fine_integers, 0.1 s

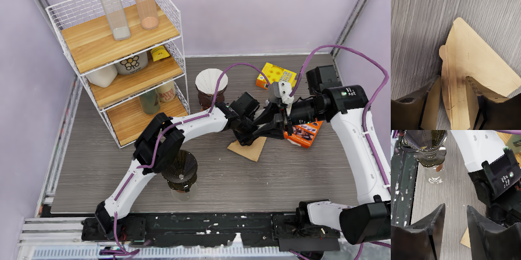R 201 -133 301, 2 94 -34, 100 -1 5, 30. L 318 -157 19, 14 -56 -82, -96 -29 3, 31. Camera -179 6 958, 50 3 -87, -1 -100 -4
20061,-13294,30061,-14551,-14919,-10661,3016,31835,-15735,1920,21563,-15826,6554,3057

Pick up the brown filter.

20062,-13293,30064,-14548,-14919,-10665,3036,31673,-15389,1055,21788,-15901,6286,665
